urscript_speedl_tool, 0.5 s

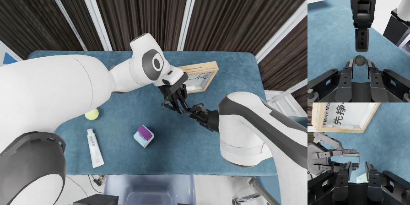R 160 633 219, -53 71 46, 54 70 -47, 28. L 125 656 253, 52 71 -48, -67 -2 -74, 23. Camera 835, 1 92 39, 100 -1 0

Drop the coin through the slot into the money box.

speedl(in_tool([0.002, 0.001, -0.001, 0.00, 0.00, 0.00]), a=5) # right
rq_move(170) # right
speedl(in_tool([-0.002, -0.002, 0.002, 0.00, 0.01, 0.00]), a=5) # left
rq_move(254) # left
